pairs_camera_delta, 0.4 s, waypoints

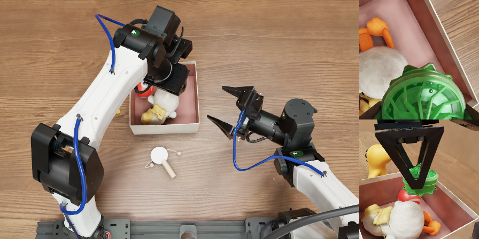R 96 -38 751, -86 -41 31, 47 -87 15, 77. L -14 -89 793, 29 21 93, 87 35 -35, 50. Camera 895, 1 -31 -95

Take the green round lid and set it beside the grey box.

R: position x=-9 y=-5 z=+10 rotation rx=-1.4 ry=-0.3 rz=+2.2 grip=+1 | L: position x=+17 y=+9 z=-15 rotation rx=+0.7 ry=+1.3 rz=-2.0 grip=-6
